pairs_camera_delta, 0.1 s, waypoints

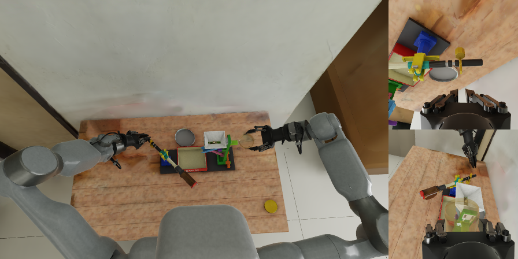R 217 51 1042, -75 22 63, -12 -97 19, 60. L -222 35 1199, 50 -12 86, -70 -64 32, 16. Camera 1272, 0 -44 -90

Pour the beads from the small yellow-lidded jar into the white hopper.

R: position x=+24 y=+35 z=+8 rotation rx=-1.1 ry=+0.1 rz=+2.9 grip=-41 | L: position x=+0 y=+0 z=+0 rotation rx=+0.5 ry=+0.3 rz=-0.6
